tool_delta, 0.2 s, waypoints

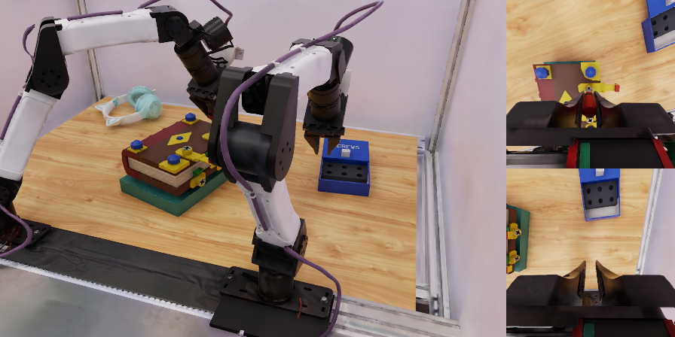R 146 438 811, 18 82 55, 95 -1 -31, 20. L -93 435 977, 33 84 44, 81 -1 -59, 21. Camera 623, 0 52 86, 100 0 0

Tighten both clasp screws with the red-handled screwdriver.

R500500500500500500501 L497502503499499500479
